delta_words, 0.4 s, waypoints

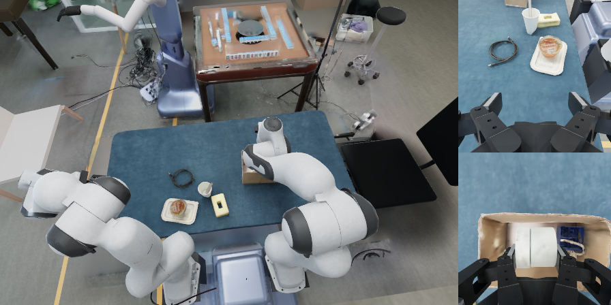R 142 1012 589, -1 98 20, 100 0 4, 44. L -575 1012 381, 70 71 9, 13 -1 -99, 85. Camera 1233, -2 86 50, 100 3 0

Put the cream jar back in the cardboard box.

R left 4 down 120 away 3 tipaway 0 close 10 L right 0 open 1
